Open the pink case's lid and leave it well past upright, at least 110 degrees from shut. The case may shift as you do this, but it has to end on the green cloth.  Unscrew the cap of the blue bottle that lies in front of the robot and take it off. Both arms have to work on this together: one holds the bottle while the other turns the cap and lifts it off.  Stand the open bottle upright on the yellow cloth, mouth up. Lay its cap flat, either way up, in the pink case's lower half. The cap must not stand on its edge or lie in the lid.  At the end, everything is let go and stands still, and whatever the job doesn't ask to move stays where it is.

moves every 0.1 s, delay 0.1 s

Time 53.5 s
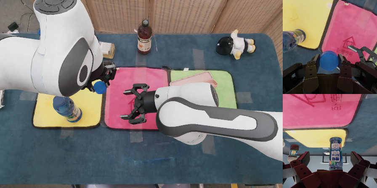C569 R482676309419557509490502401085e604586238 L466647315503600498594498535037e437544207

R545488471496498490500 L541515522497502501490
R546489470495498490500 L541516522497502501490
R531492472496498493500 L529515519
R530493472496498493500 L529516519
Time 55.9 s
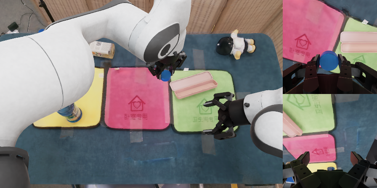C569 R553664292447584507487500401085e598558182 L521662333507599490594497534037e441564252

R542490483499496491500 L532537519500501503490
R534492485499497493500 L525533516501501504490
R536492485500497493500 L526536516501501504490
R539492484499497493500 L527539516501501504490
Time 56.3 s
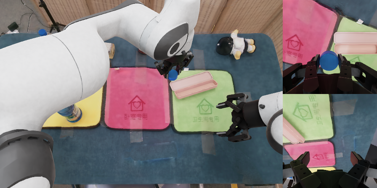C569 R563662290451587506487500401085e597557178 L528666335507599489594497534037e446571257

R544490482499497492500 L530542517501501503490
R534491485499497493500 L523537515501501503490
R522493487500497495500 L525544515501501504490
R509496490500496496500 L523546515501501504490
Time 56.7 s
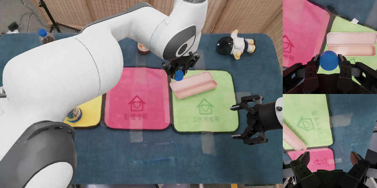C569 R574660288455589506487500401085e596557174 L535672338508599488594497534037e450578262

R503497490499496497500 L524548515501501504490
R502498491499496497500 L519541512502501504490
R502498491499496497500 L516540511502501504490
R502497493500498498500 L512538509502501504490
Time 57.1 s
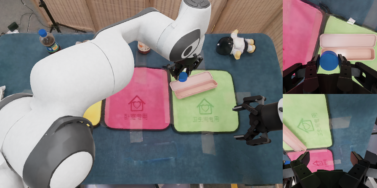C569 R575660287457590505489500401085e595557174 L540680340508599486594497534037e455586265

R502497495 L509536509503501505490
R501497496 L508534508503501505490
R499498497 L507533507503501505490
R496499499 L507531506503501505490
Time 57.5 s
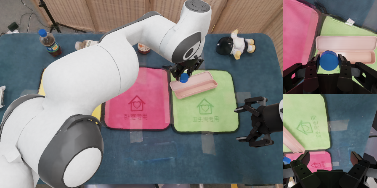C569 R576659286459591504490500400085e595557173 L542684341508599486594497534037e457590266

R495499500 L507530505503502505490
R495499500 L506530505503502505490
R495499500 L506530505504502505490
R497500500 L505528505504502505490
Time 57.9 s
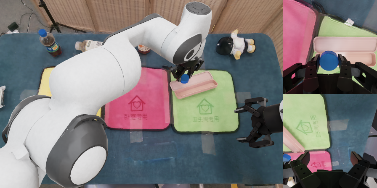C569 R576659286459591504490500400085e595557172 L543687341508599485594497534037e459593267

L504525504504501504490
L504523504504501504490
L504521504504501504490
R501501501 L504521504504501504490
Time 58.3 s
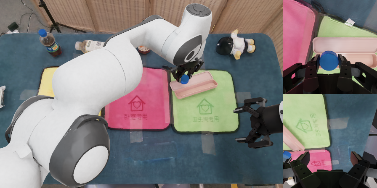C569 R575659285458590504490500400085e596558171 L544689341508599485594498534037e460594267

R501501501 L504521504504502504490
R501501501 L505519503503501503490
R501501501 L505514503
R501501501 L503507503
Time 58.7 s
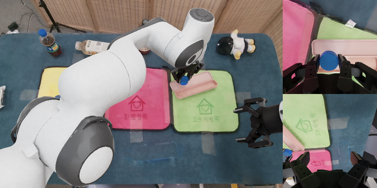C569 R575659285458590504490500401085e596558171 L544693342505599488594500533037e461596267

L500501503
L498497503
L497496501
L497497499
